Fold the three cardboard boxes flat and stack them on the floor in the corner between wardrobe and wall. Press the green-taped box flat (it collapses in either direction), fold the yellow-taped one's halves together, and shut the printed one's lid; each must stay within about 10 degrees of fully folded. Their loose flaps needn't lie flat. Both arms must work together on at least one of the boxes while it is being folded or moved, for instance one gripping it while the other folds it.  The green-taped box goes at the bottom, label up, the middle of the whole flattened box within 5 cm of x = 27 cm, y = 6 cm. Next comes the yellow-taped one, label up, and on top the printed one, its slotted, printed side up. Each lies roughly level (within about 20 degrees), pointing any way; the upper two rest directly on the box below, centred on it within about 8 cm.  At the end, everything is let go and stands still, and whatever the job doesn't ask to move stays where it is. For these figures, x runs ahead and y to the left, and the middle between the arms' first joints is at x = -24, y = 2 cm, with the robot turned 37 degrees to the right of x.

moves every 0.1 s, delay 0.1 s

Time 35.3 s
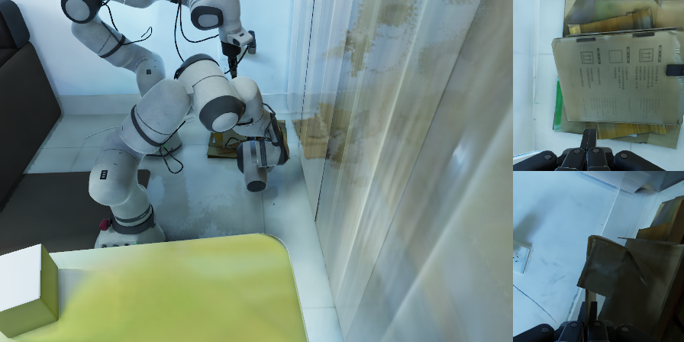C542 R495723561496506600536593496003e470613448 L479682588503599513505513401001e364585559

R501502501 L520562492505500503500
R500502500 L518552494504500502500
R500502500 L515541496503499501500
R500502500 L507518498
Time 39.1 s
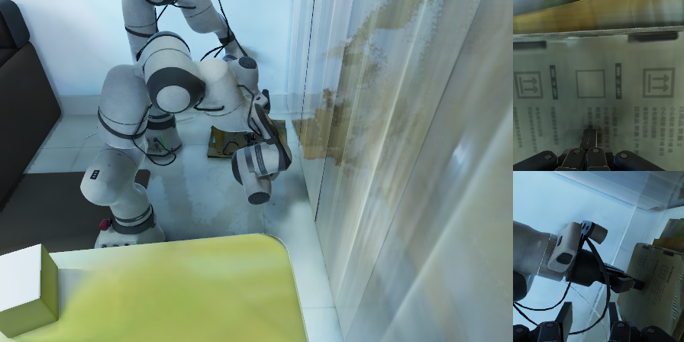C542 R496701526496505600535593497036e451591433 L489734584499598519505519402001e418579572

hold
hold
L500503499
L500506499
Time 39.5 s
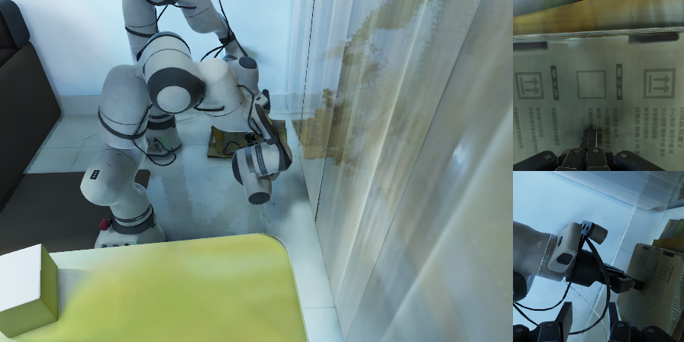C542 R496701526496505600535593497036e451591433 L489735584499598519505519402001e419580572

L500505500
L499507500
L500500500
L500500500
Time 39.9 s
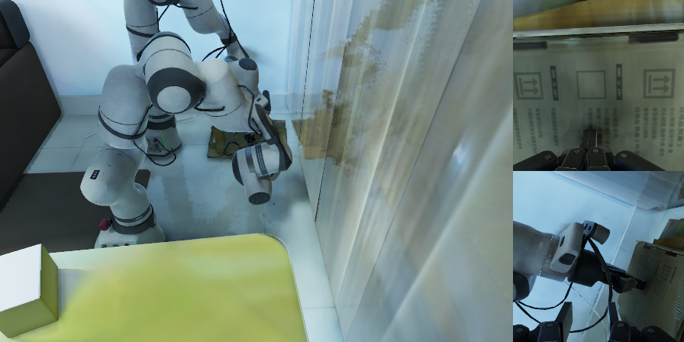C542 R496701526495505600535593497036e451591433 L490736584500598520505520402001e420580573

hold
hold
L499478500
L499456500
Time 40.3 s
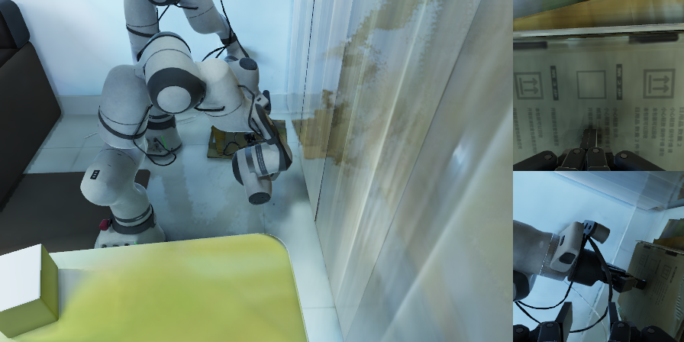C542 R496701526495505600535593497036e451591433 L490734584499598519506519402001e414579570

L495439499500500498500
L489441498499501498500
L483443500496501497500
L481439502495501496500
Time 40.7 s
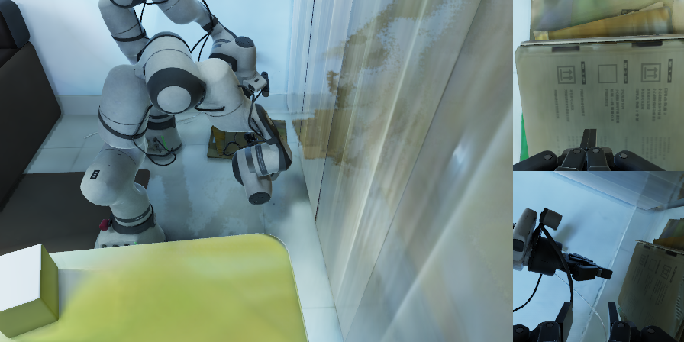C542 R496701526495505600535593497036e451591433 L488708585503598518506518402001e388579561

L477437501494501495500
L477438500494501496500
L479438501494501496500
L480438500495501496500
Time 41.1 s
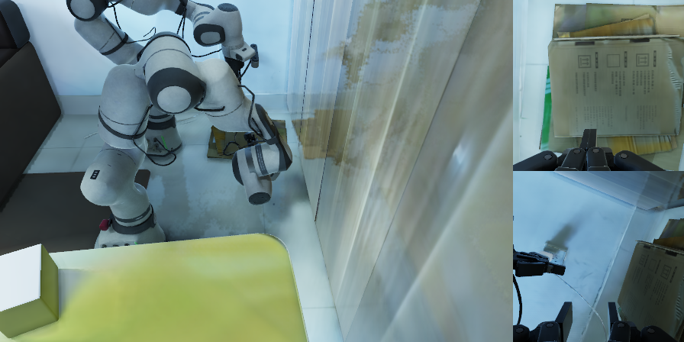C542 R496701526495505600535593497036e451591433 L479681586510599511506510401001e360587557

L482448500496501496500
L485459500496501497500
L493481499497501499500
L498495498
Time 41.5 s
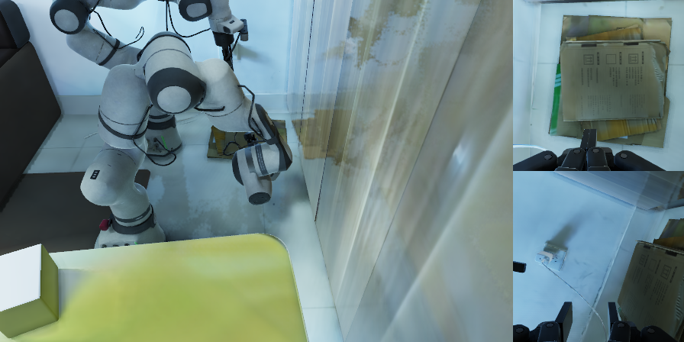C542 R496701526495505600535593497036e451591433 L473663587515599506505506400001e347595556

L501503498
L501501499
hold
hold
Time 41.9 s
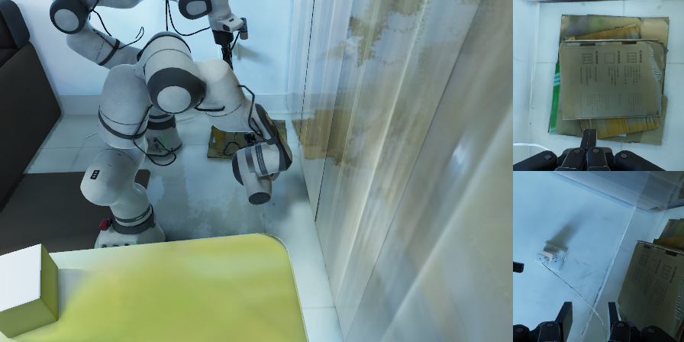C542 R496701526495505600535593497036e451591433 L474664586514599506505505400001e347595556

hold
hold
hold
hold
